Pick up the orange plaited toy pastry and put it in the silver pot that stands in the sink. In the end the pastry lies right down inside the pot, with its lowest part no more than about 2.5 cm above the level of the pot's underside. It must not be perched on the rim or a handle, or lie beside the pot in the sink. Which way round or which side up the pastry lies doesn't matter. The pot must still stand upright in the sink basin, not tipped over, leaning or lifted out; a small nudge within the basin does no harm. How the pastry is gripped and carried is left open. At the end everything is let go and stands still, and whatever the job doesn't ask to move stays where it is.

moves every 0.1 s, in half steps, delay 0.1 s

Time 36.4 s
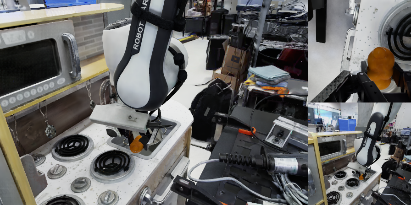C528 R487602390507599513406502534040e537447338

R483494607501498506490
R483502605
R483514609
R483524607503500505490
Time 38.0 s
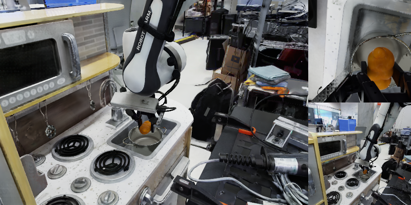C528 R491611419506599512406502533040e539460355

R478504533503500505490
R477502528505500505490
R477498524505500505490
R476496522505500505490
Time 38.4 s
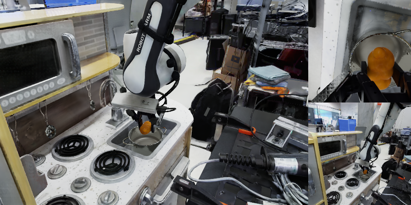C528 R491612420506599512406502533040e540462356

R475496524505500505490
R477496524505500505490
R480496521
R487500516
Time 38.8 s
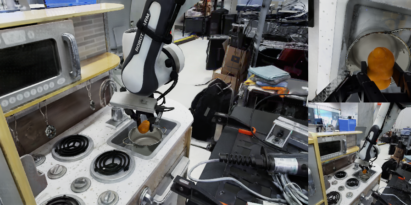C528 R489612421504599513406500533040e539463356

R494502511
R501502508
R501500504
hold
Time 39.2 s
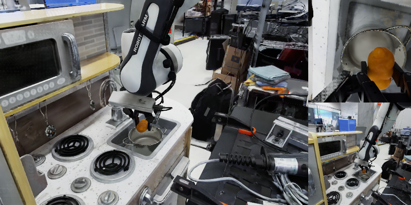C528 R488612423504599514406499533040e539463356

hold
hold
hold
R503498496
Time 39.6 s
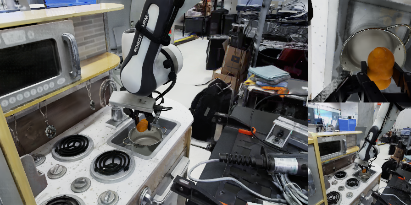C528 R488612423504599514406499533040e539464356

R503498496
R503498496
R503500496
R505500497
R505500497
R506528503
R505554507
R503558509
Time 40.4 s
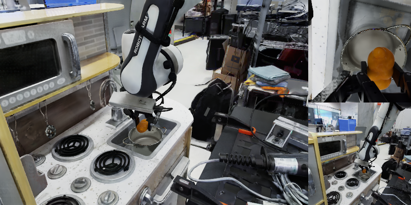C528 R489614422504599514406499533040e538465356

R498566514
R493564519
R490558521
R488552520
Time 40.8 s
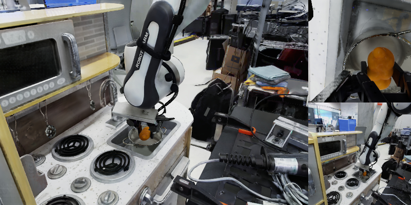C528 R490623423505599514406500533040e537472357

R488538520
R489532518
R489526516
R489526516
